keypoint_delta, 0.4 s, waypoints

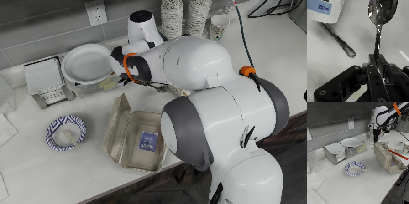R -33 827 605, 1 100 3, -42 3 -90, 11. Camera 907, 0 85 52, 100 0 0

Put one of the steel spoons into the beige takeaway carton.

R543455395503501471492499515
